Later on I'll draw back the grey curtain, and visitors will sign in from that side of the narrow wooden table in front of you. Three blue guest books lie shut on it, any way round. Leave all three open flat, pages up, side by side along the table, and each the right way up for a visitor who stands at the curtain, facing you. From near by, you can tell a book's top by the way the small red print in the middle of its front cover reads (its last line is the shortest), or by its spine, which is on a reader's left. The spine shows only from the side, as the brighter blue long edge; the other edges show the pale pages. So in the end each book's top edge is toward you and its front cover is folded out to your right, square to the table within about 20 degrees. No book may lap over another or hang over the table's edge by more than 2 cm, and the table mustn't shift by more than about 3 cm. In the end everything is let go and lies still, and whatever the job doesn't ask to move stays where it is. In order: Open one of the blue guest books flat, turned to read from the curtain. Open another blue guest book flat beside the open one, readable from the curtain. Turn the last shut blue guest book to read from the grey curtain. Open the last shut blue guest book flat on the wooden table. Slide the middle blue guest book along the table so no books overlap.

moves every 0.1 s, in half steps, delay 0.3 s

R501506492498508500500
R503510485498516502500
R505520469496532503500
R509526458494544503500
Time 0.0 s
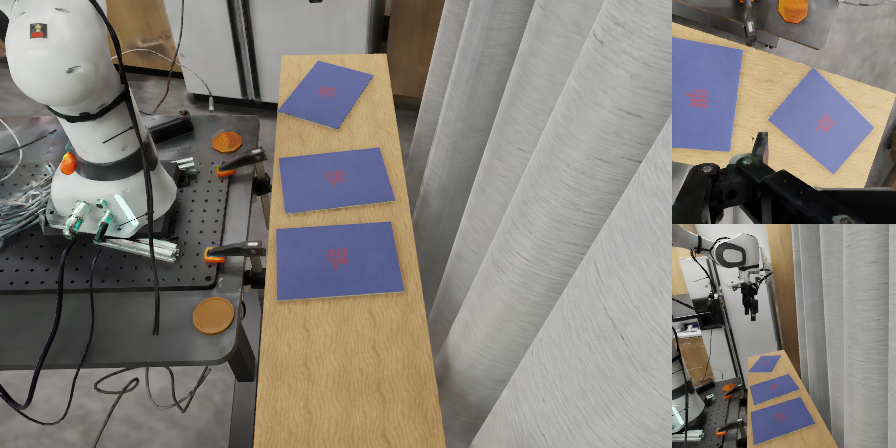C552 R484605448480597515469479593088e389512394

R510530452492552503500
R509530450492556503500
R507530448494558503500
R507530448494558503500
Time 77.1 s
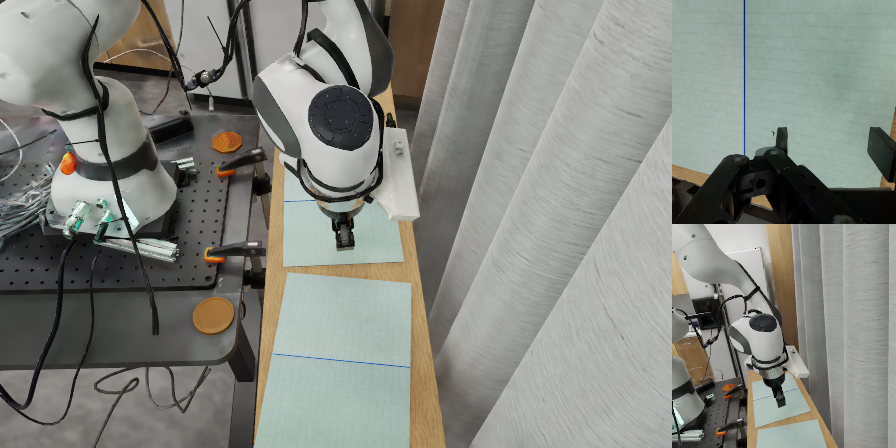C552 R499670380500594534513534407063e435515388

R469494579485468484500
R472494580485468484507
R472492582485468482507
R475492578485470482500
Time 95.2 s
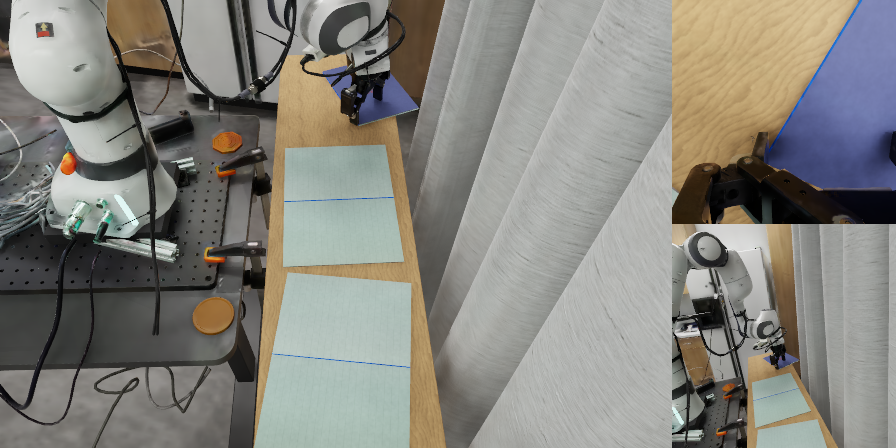C552 R513686466505600507559491581087e458531419

R498498500
hold
hold
hold
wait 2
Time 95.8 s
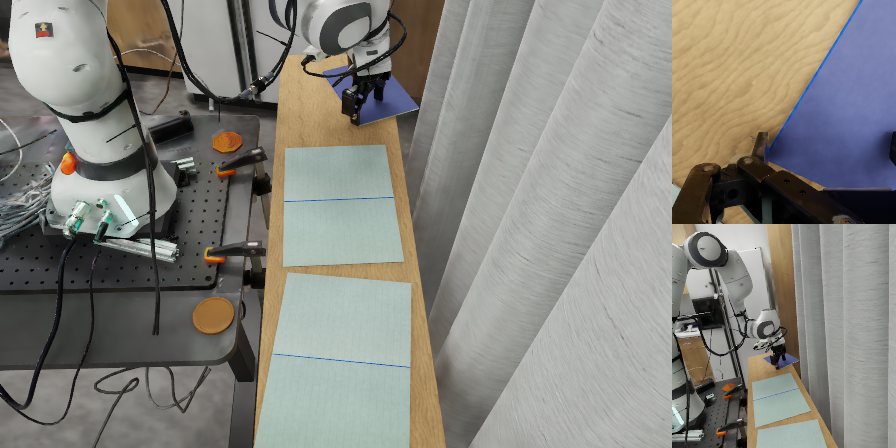C552 R514686466505600507558491581087e458531418

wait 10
R497488492
R498478488
R499456494498498502500
R502438500496498503500
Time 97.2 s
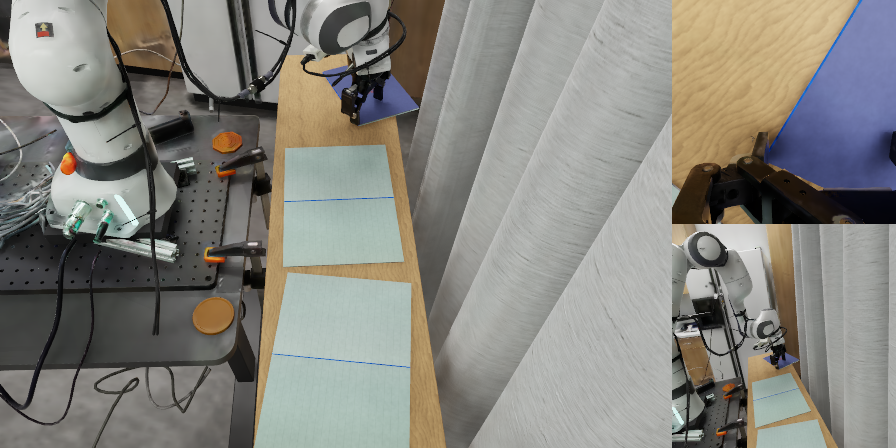C552 R513686466505600507558491581087e457531418

R513430526493498505500
R523430551489500508500
R533450573487500508500
R540470584487502508500
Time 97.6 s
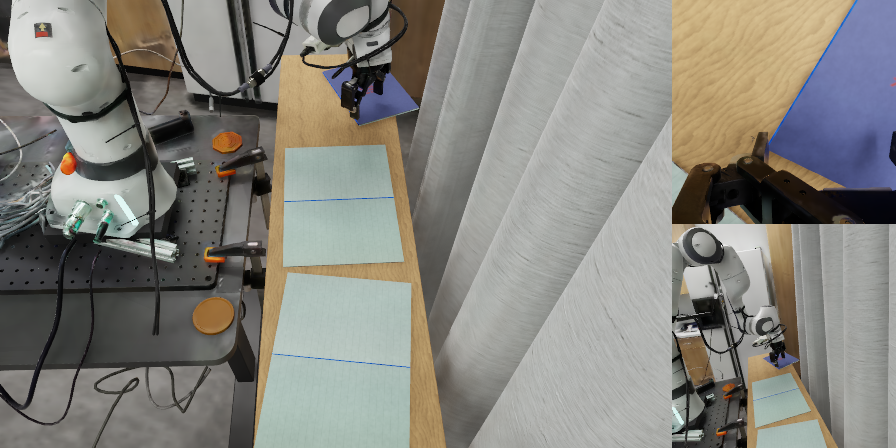C552 R513680466504600506558493581087e454528417

R539492582489504508500
R533508559493504507500
R533520549493506507500
R534526541493506505500
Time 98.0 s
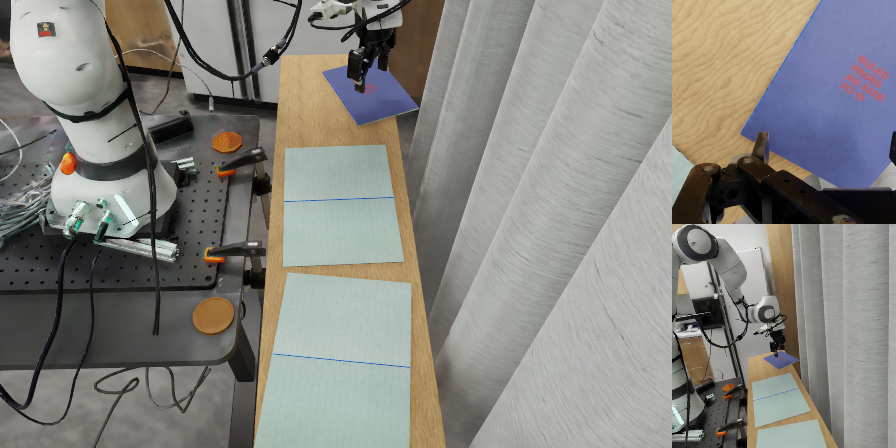C552 R515670475501600500556500583087e450526418

R534524541493506505500
R531522539494504503500
R530520533494504503500
R529520527494504501500
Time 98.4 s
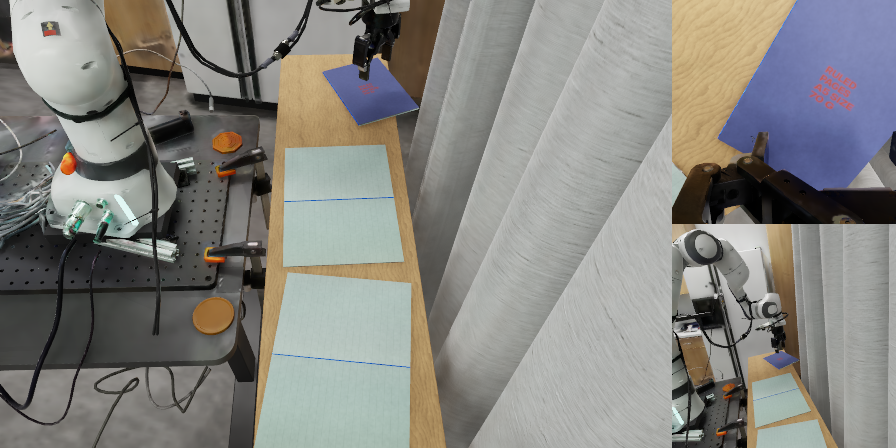C552 R518669481497600496556505583087e452528422

R529520525494506501500
R529518523494506501500
R529520523494506501500
R528520517496504501500
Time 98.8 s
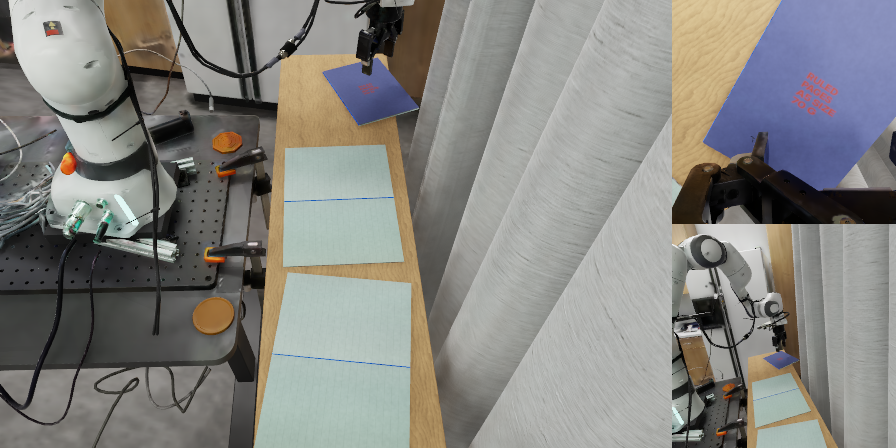C552 R519669486495600495556507583087e454531424

R524520512
R523520506
R521520504
R519518503
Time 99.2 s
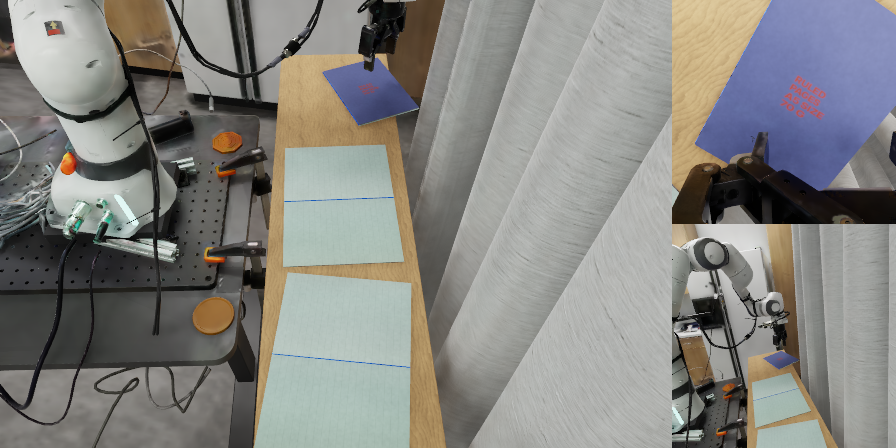C552 R520669488494600494556509582087e456533425

R519518503
R516516501
R514514499
R510508498
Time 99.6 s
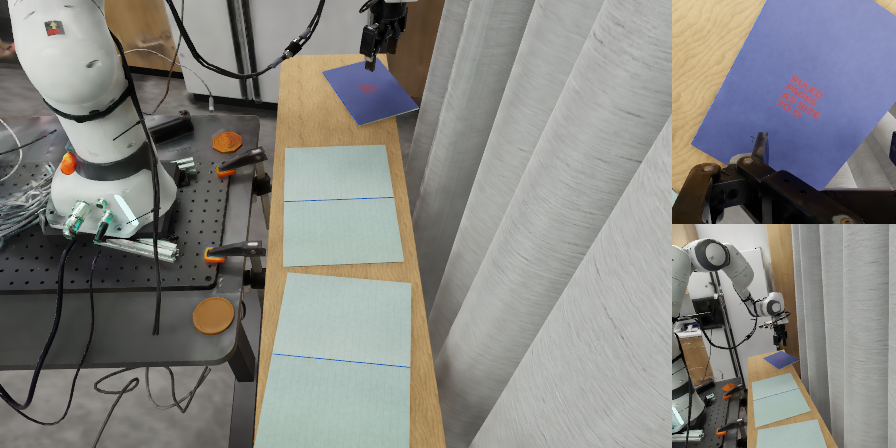C552 R521670489494600494556509582087e457534426

R506502499
hold
R500494498
R498496498
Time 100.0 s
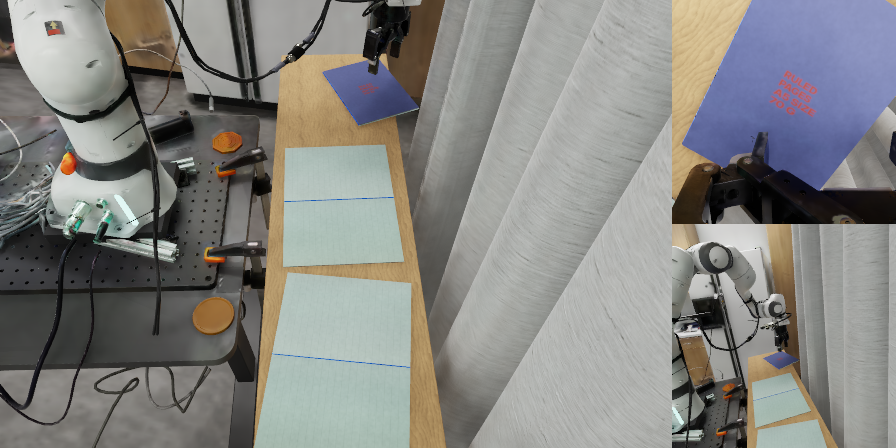C552 R523672489494600493557509581087e458536427

R495496497
R495496497
R495496497
R495496497
R495496497
R495496497
R495496497
R495496497
R495498497
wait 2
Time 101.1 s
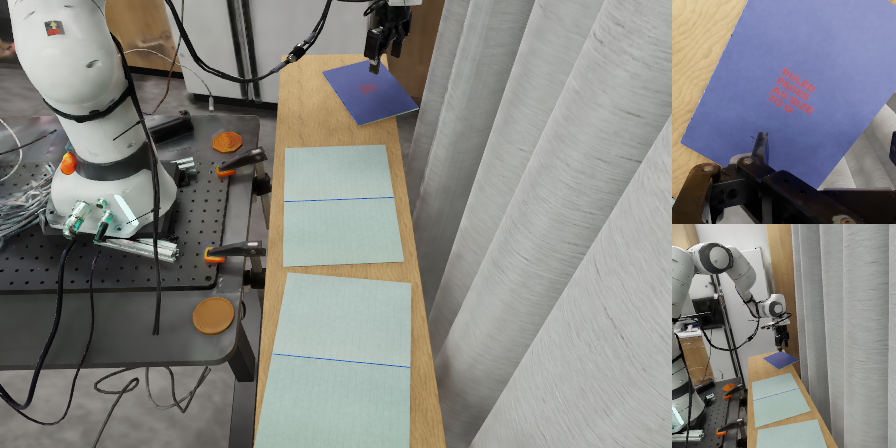C552 R523672489494600492558509581087e458536427

hold
hold
hold
hold
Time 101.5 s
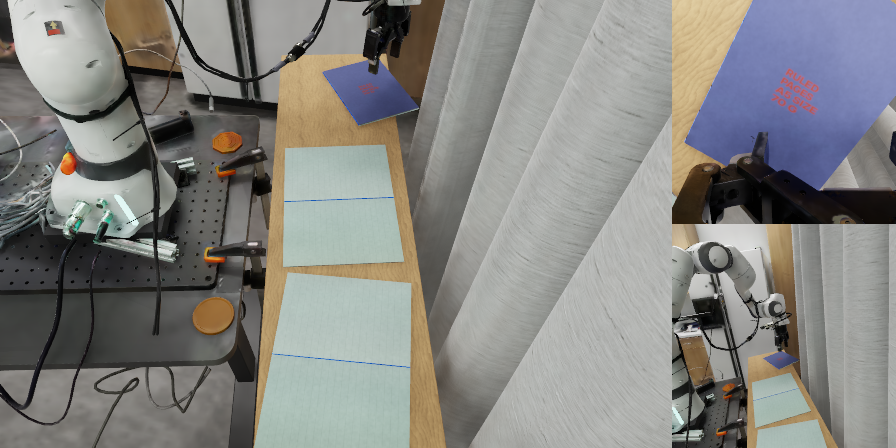C552 R523672489494600492558510581087e458535427

R498500511500508500500
R495500519500514500500
R490502534500526498500
R486504549500536500500
R484506560500542500500
R485510566500546500500
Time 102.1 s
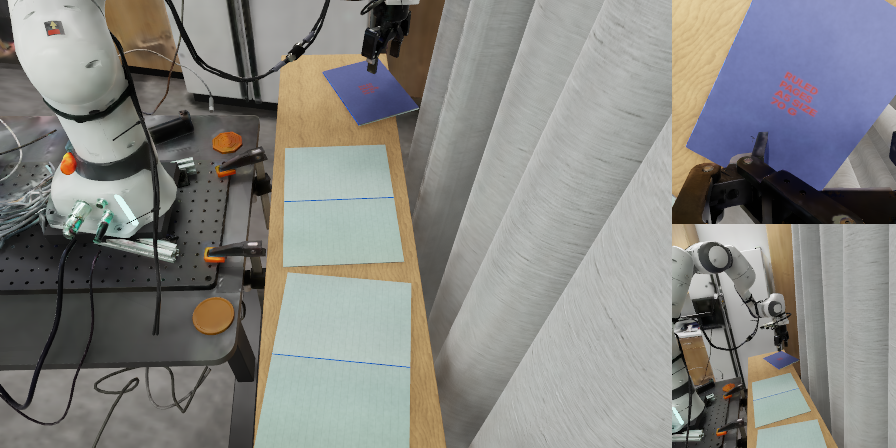C552 R522672489494600492561510579087e458535427

R488518567500548502500
R490526567500548502500
R491538565500548502500
R495546562498546502500
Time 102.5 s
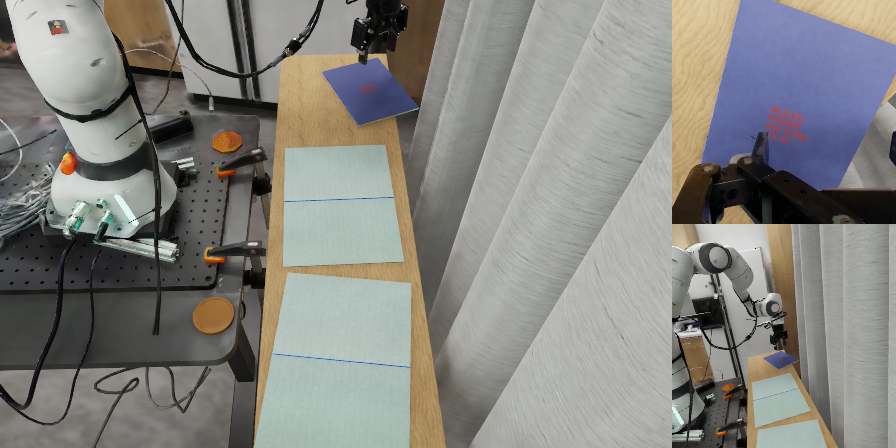C552 R518671496494600494575508565087e457536429

R501542551498534502500
R507548537500522502500
R511550527500514502500
R514550520500508502500
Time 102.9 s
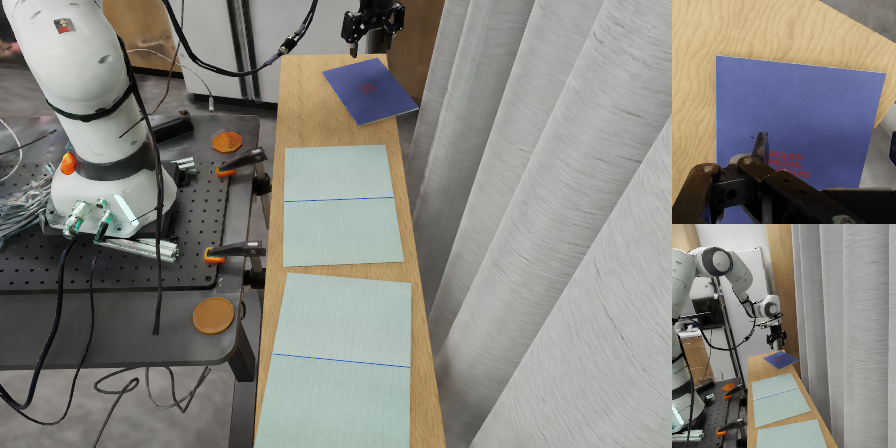C552 R515674503493600495588509547087e457538433

R514546520502506500500
R514538522
R512534522
R512534520
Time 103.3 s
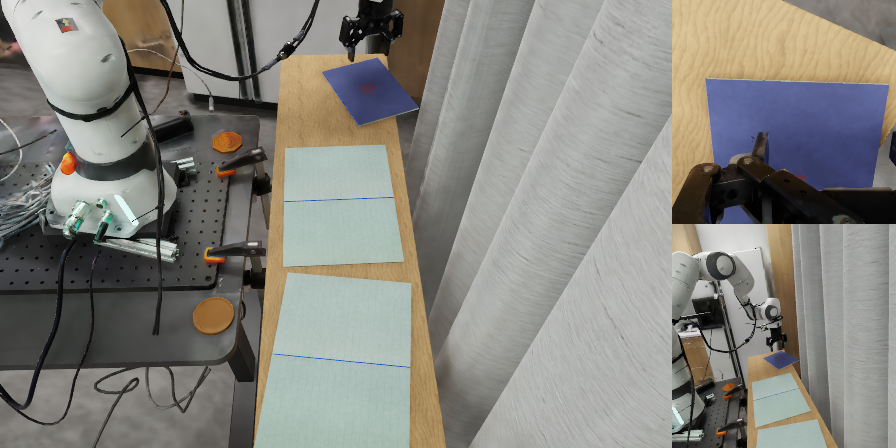C552 R514678505491599495590510541087e458542436

R514532520
R514532520
R514530520
R513528518
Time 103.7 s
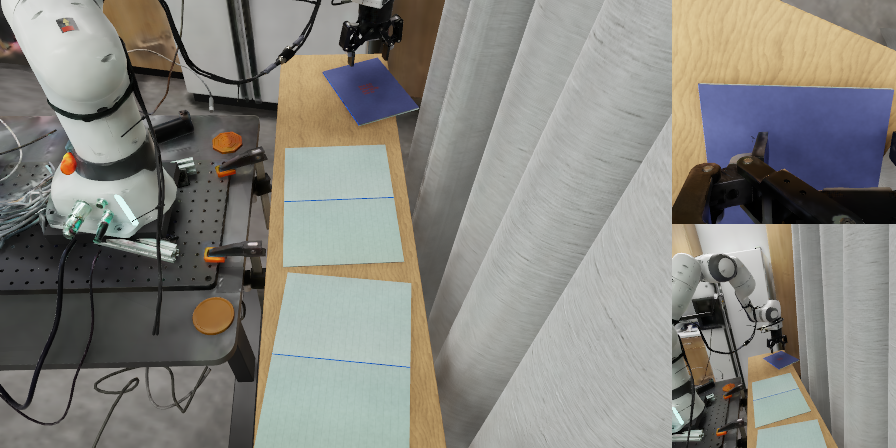C552 R514681505491599495591511541087e459543437

R513526518
R513522518
R513520518
R513518518
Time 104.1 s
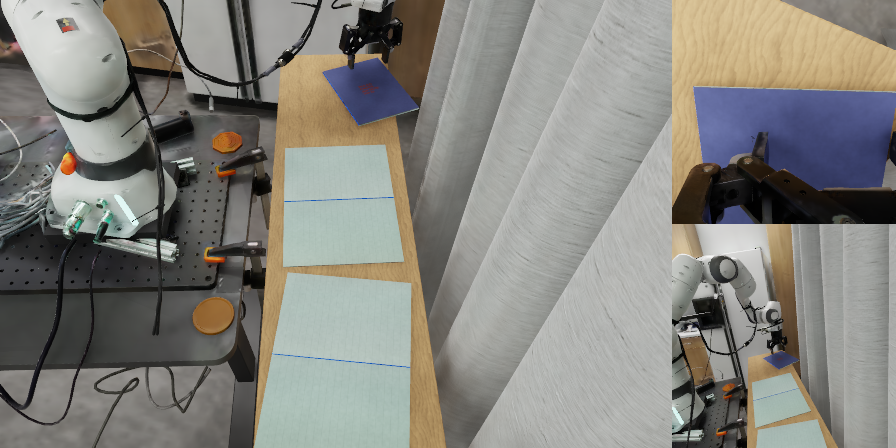C552 R514683505491599495591511541087e460544437

R513518518
R509516517
R506512513
R503508508
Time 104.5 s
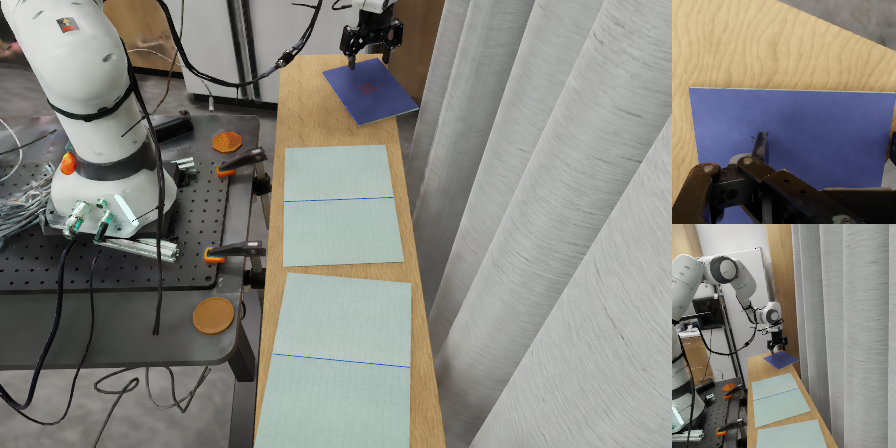C552 R515684506491599495591510541087e460545438

hold
hold
R500496498
R500496498
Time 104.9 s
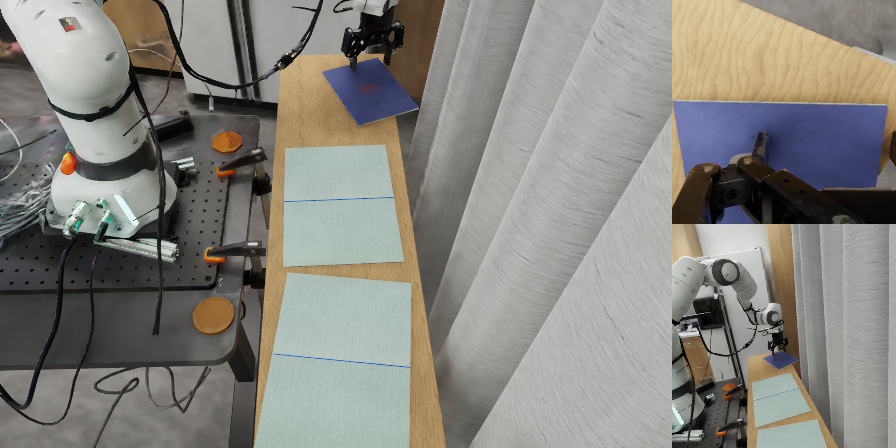C552 R516686508492600496591509540087e460547440

R497496496
R497496496
R497496496
R497496496
R497496496
R497496496
R497496496
R497496496
R497496496
R497498496
R497498496
R497498496
R497498496
R497500496
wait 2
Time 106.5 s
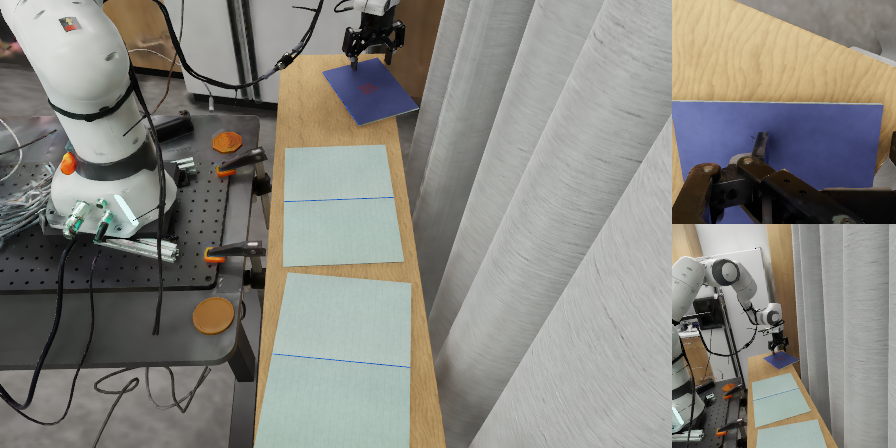C552 R516686508492600496591509540087e460547440

hold
hold
hold
R494500499
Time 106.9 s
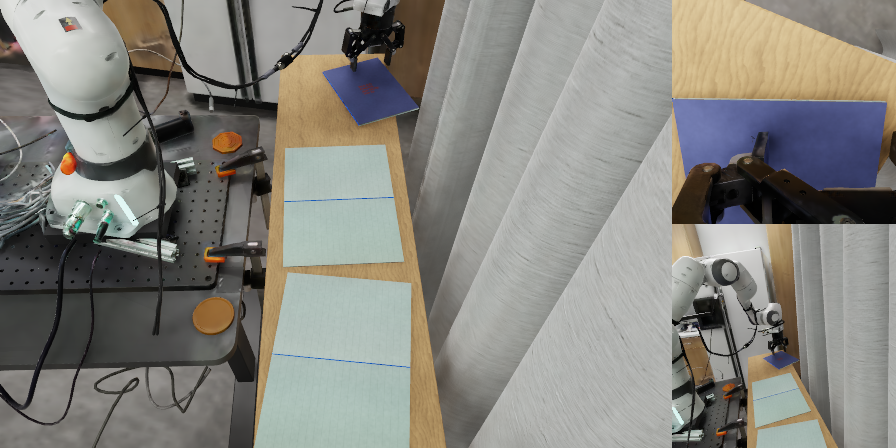C552 R516686507492600496591509540087e460547440

R487500498
R483500495500496500500
R481500495
R483500495
R485500495502494500500
R485502495502490498500
R483502495502488498500
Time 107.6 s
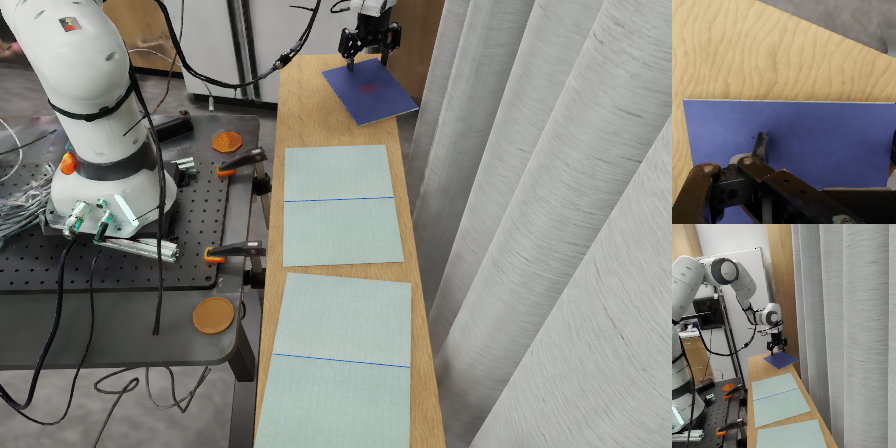C552 R514686507491599495591510540087e460546439

R483502495502488498500
R485500495502488498500
R486500492502488498500
R486500492502486498500
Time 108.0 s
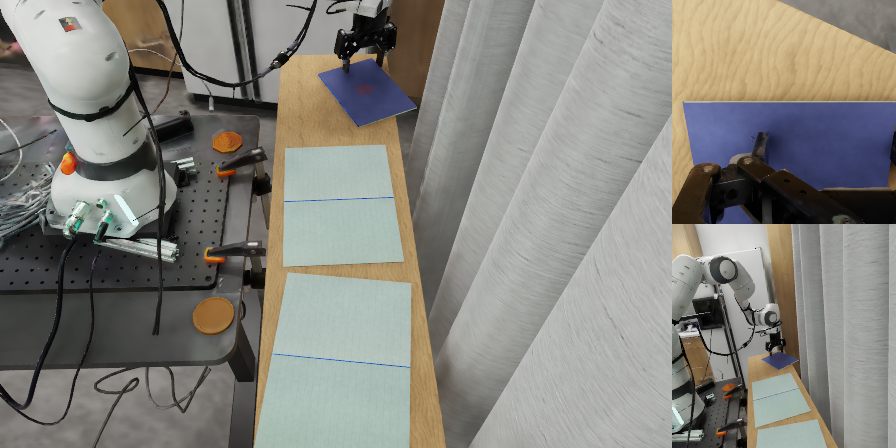C552 R511686506490599495590511542087e459545439

R486500492501486496500
R486502490501486496500
R488502492499488496500
R488500490499488496500
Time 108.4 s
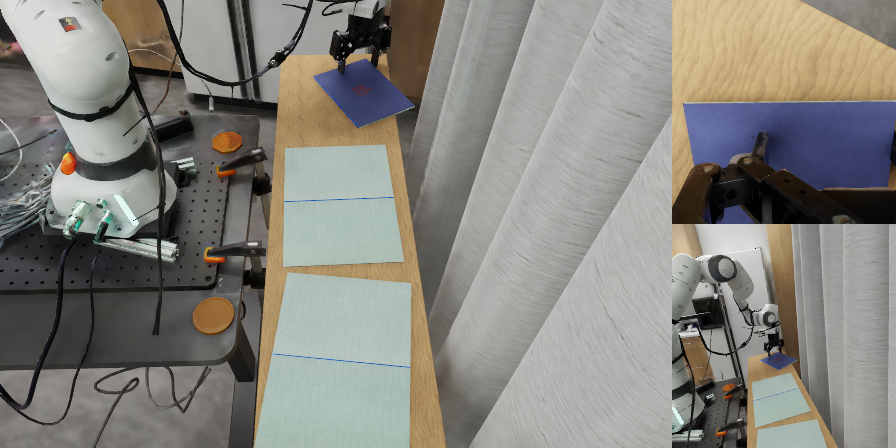C552 R508686505490599495588511547087e458543438

R488500492501486496500
R488500492501486496500
R486500490502486498500
R488500492502486498500
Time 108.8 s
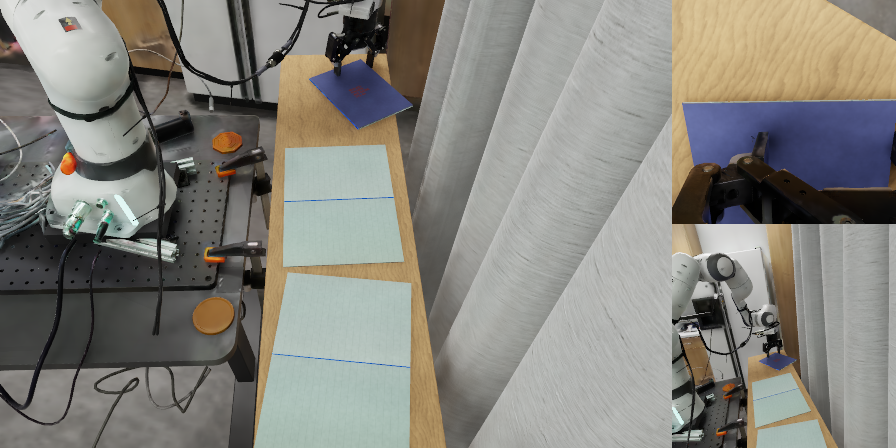C552 R505686504490599495585511551087e457542438

R488500492502486498500
R490500490501486496500
R488500490501486496500
R488500490501486496500
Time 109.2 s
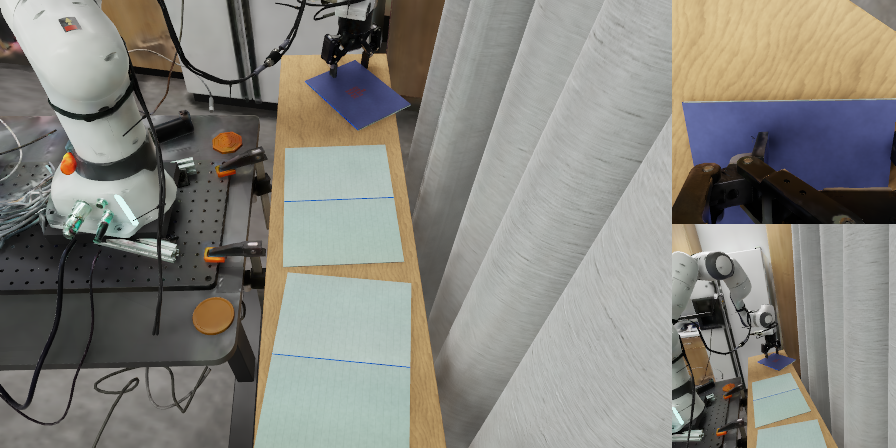C552 R503686503490599494583511555087e456541437

R490500492501488496500
R490498490501488496500
R490498490502488498500
R490498490502486498500
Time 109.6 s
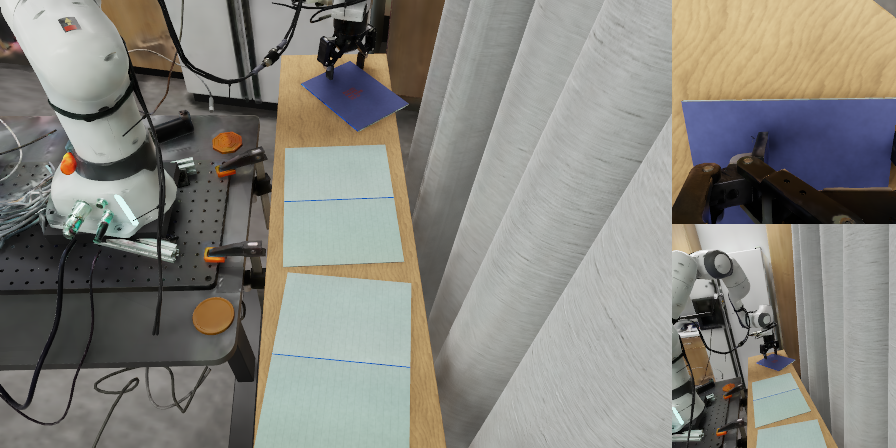C552 R500686501491599494580511559087e456540436

R490500490502486498500
R492500491501486496500
R490500492501486496500
R490500490501486496500
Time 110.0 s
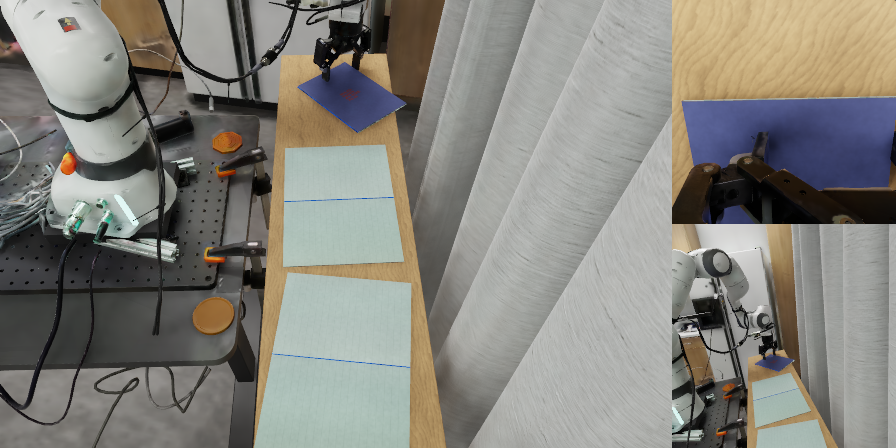C552 R498686500491599494577511563087e455538436

R490498490501486496500
R490498490502486498500
R492498491502488498500
R492498491502488498500
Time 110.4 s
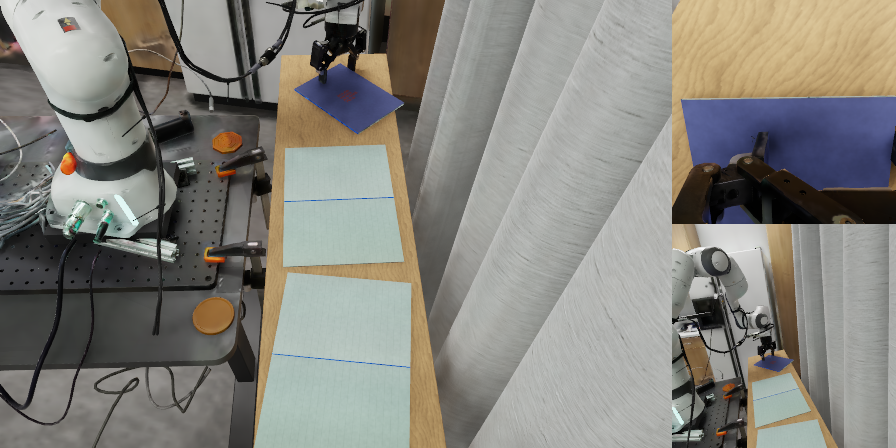C552 R496686498492599493574511567087e454537435

R492498489501486496500
R492498489501486496500
R490498490501486496500
R492498491501486496500
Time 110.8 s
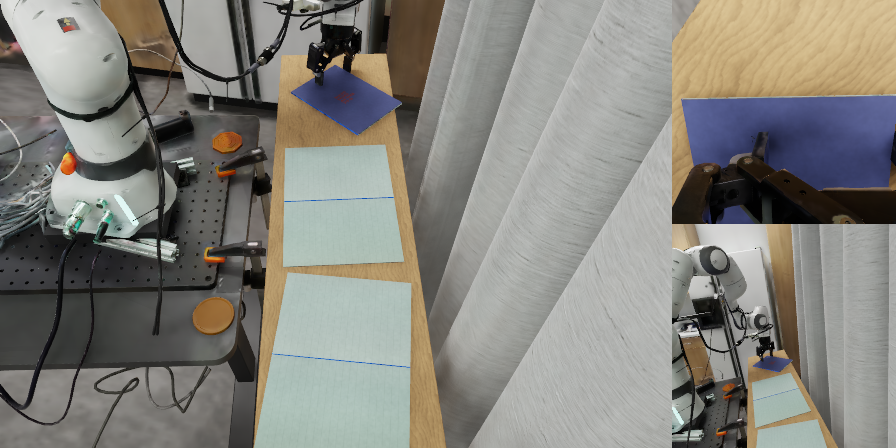C552 R493686496492599493571511570087e453536434

R492498489502486498500
R494498489502486498500
R494498489502486498500
R494498489503486495500
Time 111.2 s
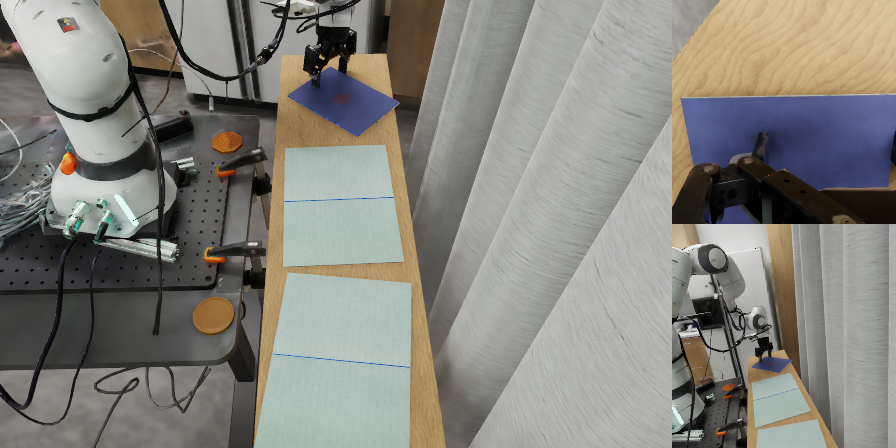C552 R491686494492599492567511573087e452535434

R494498491503488495500
R492498491501488496500
R492498489502486498500
R494498489502486498500
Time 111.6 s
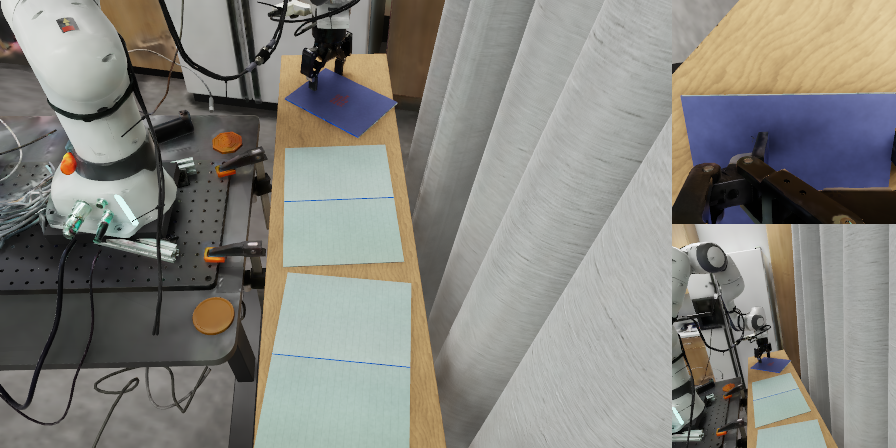C552 R489686492493599492563511577087e452534433

R494498489504486497500
R496498491504486497500
R494498489501486496500
R494498489501486496500
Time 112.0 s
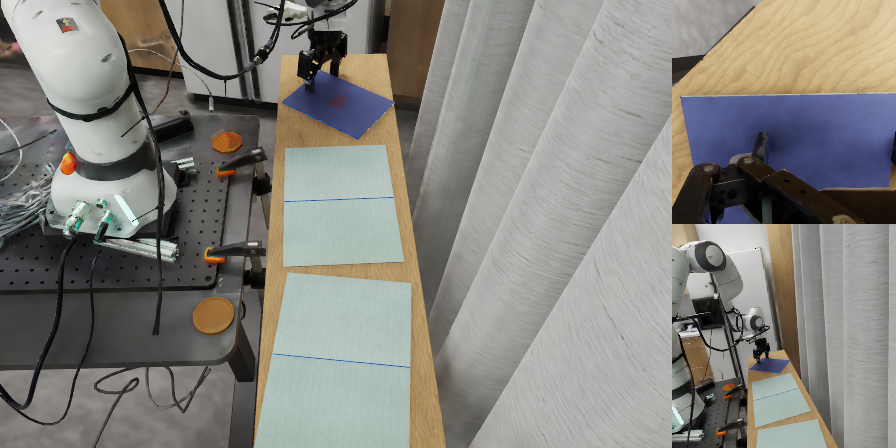C552 R487686490493599491560511579087e451533432

R494498489502486498500
R494498489502486498500
R494498491502486498500
R494498491504486497500
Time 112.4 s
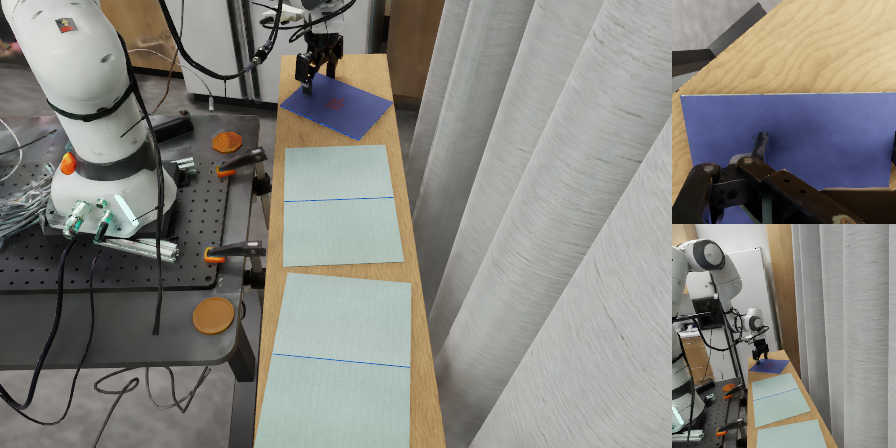C552 R486686488493599491556511582087e450532431

R494498489504486497500
R494498489504486497500
R496496487501486496500
R496496489501488496500
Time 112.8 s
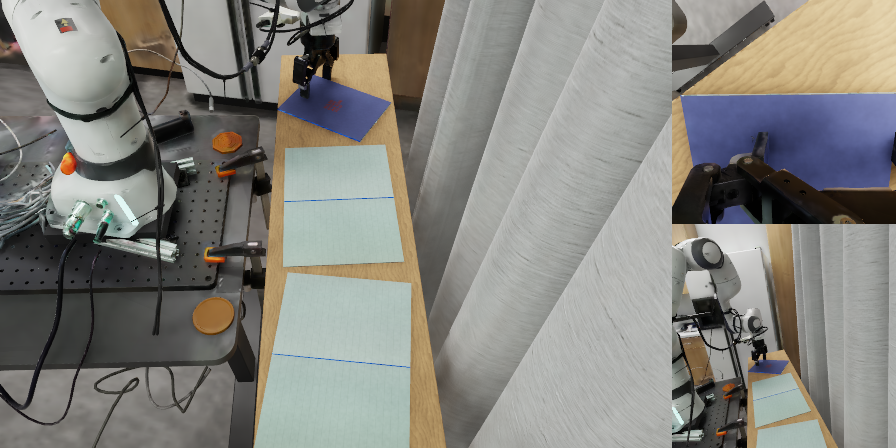C552 R484686486494599491552511585087e450531430

R496496489502486498500
R496498489502486498500
R498498488504486497500
R498498488503486495500
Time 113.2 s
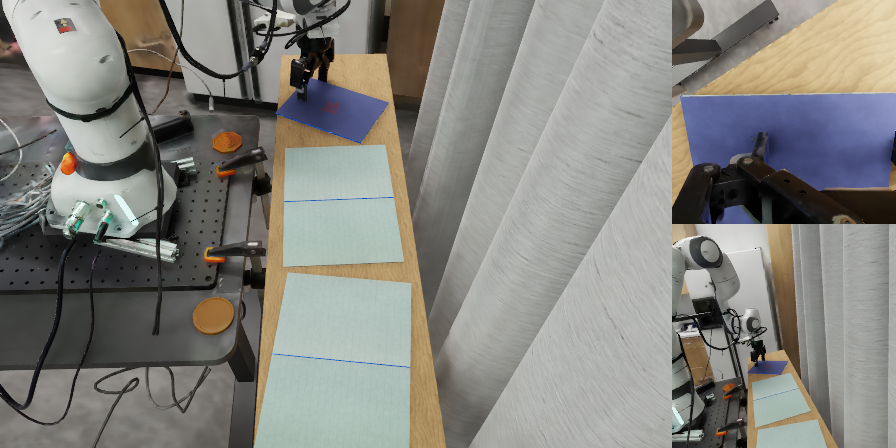C552 R482686484494599491548511587087e449530429

R498498490504486497500
R498496488502484498500
R498496488502484498500
R498496488502482498500
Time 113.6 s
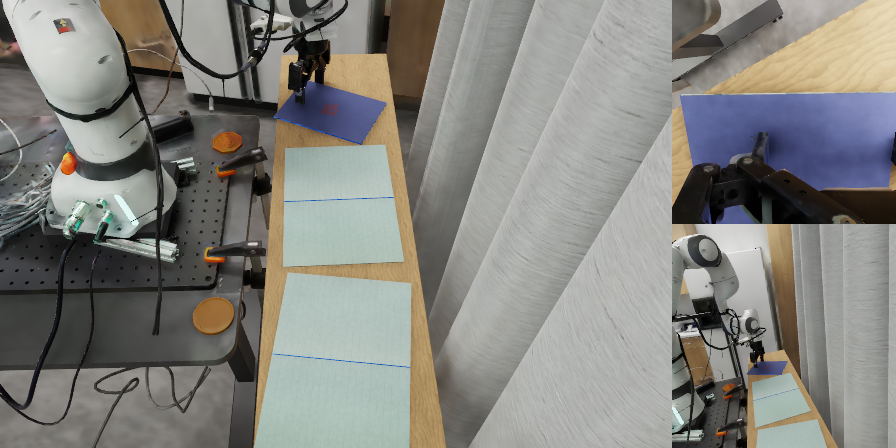C552 R480686481495599491543511589087e448529428

R498498488504480497500
R500498490504482497500
R500498490504482497500
R500496488502482498500
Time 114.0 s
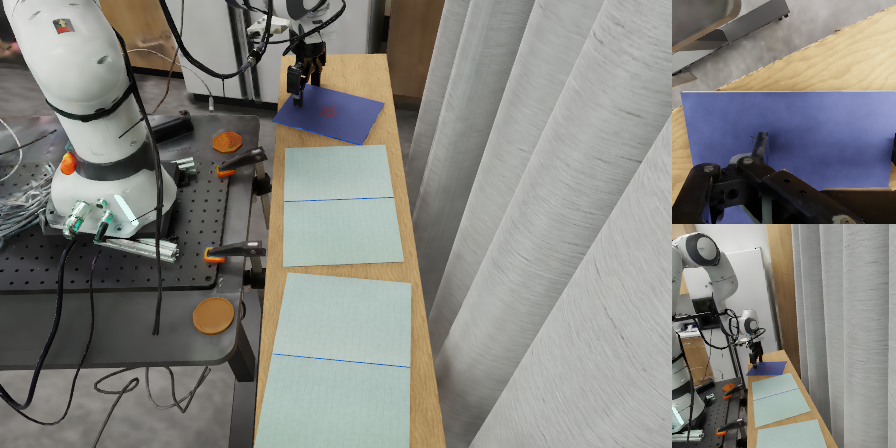C552 R479686479495599490538511592087e448528427

R500496488502482498500
R498496488502482498500
R500496490504484497500
R500498490504484497500
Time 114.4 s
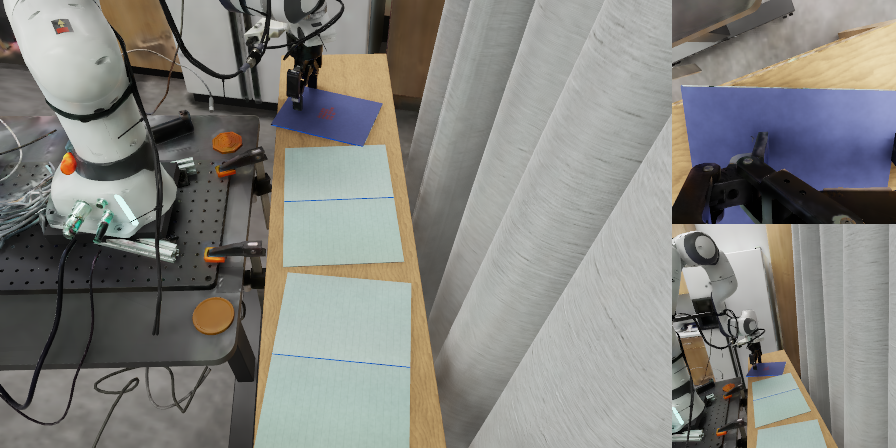C552 R478686476496599490531511594087e447527426

R502498489503482495500
R502496487503482495500
R501496486502482498500
R504496487502484498500
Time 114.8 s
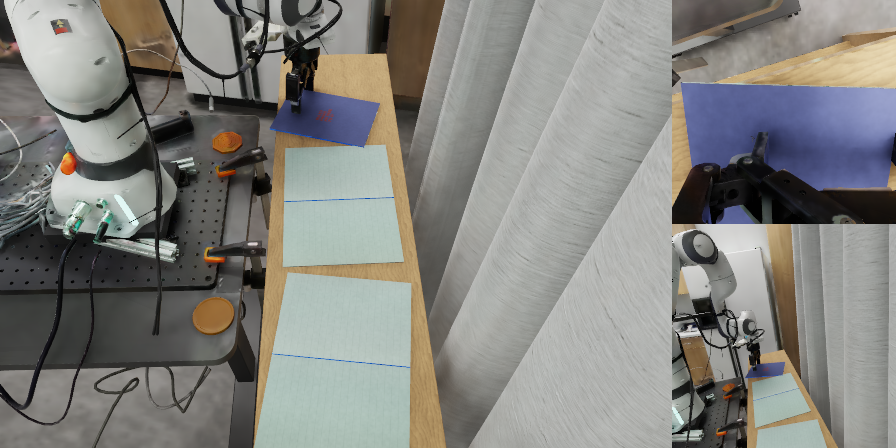C552 R477686474496599490525511596087e446526425

R506496487502484498500
R506496487504484497500
R504498487504482497500
R503498485504482497500
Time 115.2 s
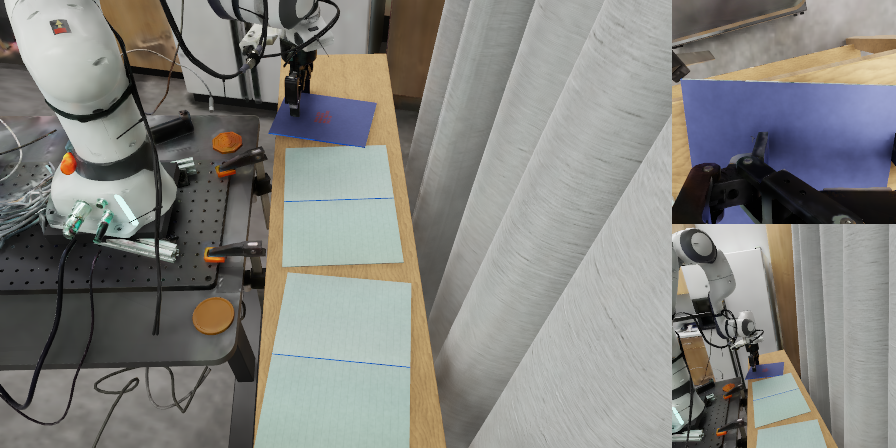C552 R476686471497599489518511598087e446525424

R506496489503484495500
R506496487501484496500
R506496487501484496500
R505496485502484498500
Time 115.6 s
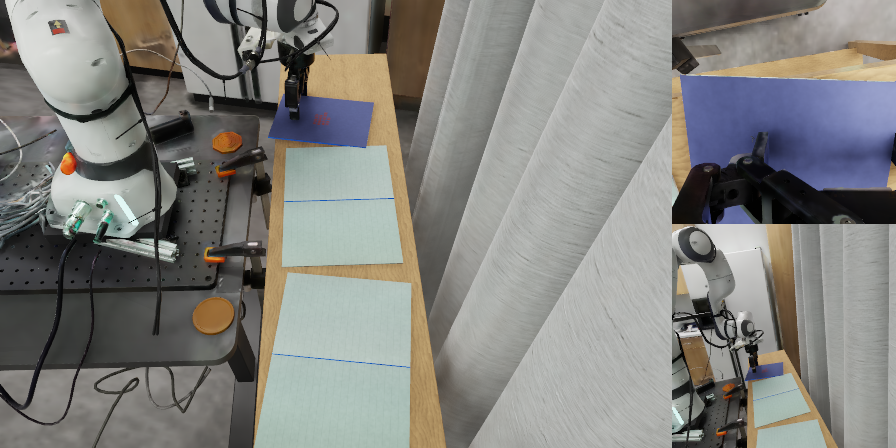C552 R475686469497599490512511599087e446525423

R507496484504484497500
R508496486504484497500
R510496486504486497500
R510496486503486495500
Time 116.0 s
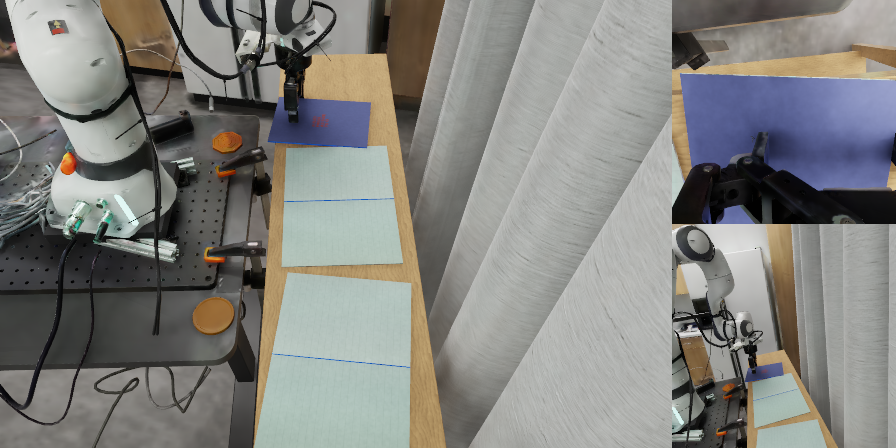C552 R474686466498599489506511599087e445524422

R510496486503486495500
R507496484503486495500
R508496488502488498500
R509496494502490498500
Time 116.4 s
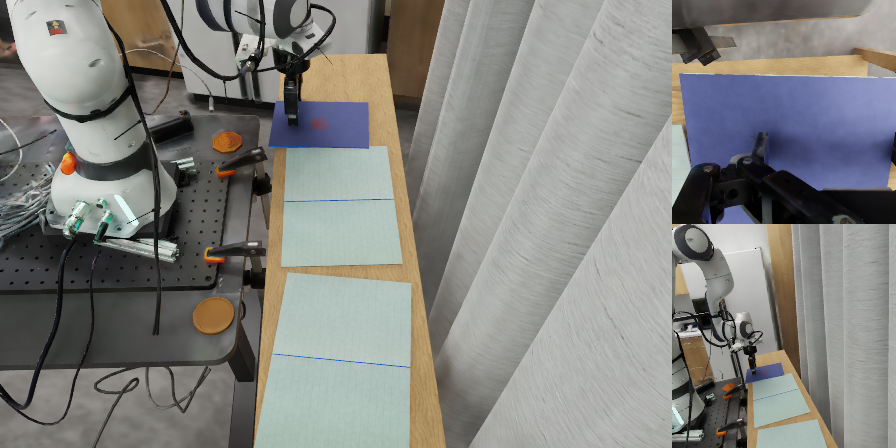C552 R473686464498599490501510599087e445523421

R510496500502492498500
R513496502504494497500
R513496504504496497500
R513496504504496497500
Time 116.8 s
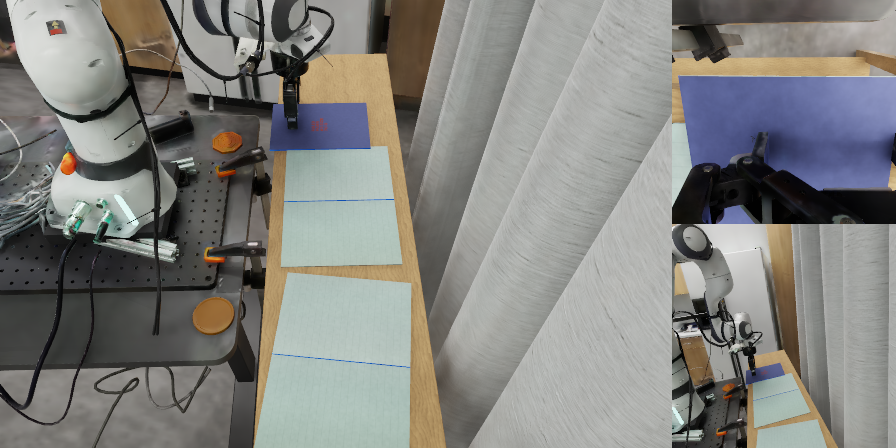C552 R473686461499599489497511599087e444523420

R511496504
R509498503
R507498503
hold
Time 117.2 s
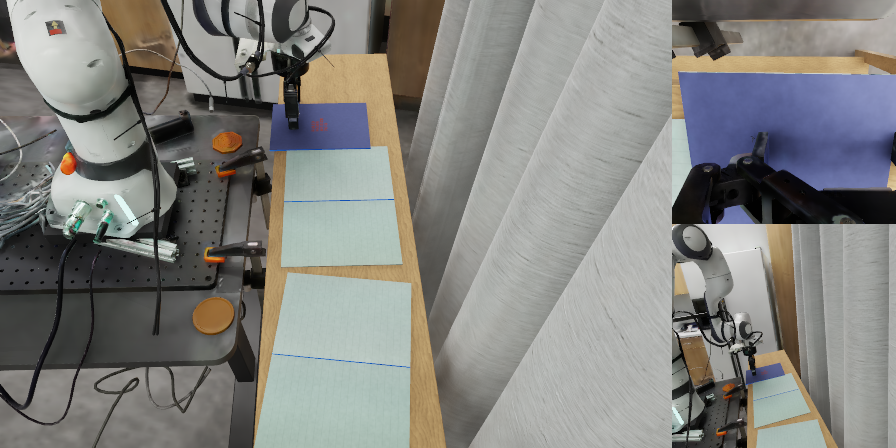C552 R473686461499600490496510599087e444523420

hold
hold
hold
R501496508
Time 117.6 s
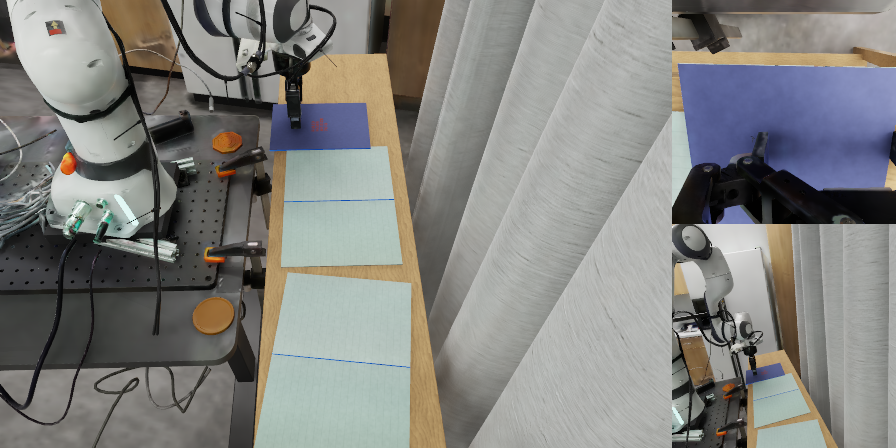C552 R474686462500600491495509599087e444523420

R502492514
R513488514494500499500
R521488513490500500500
R536486508482502499500
R548484506474502501500
R554482507470504501500
R553484511470504501500
R535492514478504502500
